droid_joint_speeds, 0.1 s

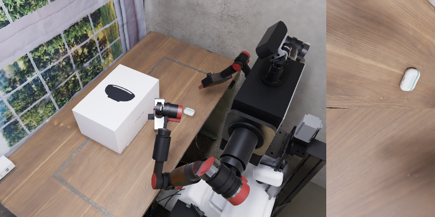R joints 97 -90 -92 -126 -8 101 31, 339 -323 77, 53 -12 -84, -48 -86 -18, 70. L joints -118 -93 143 -119 -23 105 -98, 399 82 166, 25 -44 -86, 43 -75 50, 70. Camera -28 759 1190, 34 -55 -76, -85 -52 0

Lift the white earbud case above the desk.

[0.52, -0.34, -0.41, 0.18, -0.62, 0.64, 0.56, 0.00, 0.00, 0.00, 0.00, 0.00, 0.00, 0.00, 0.00, 0.00]
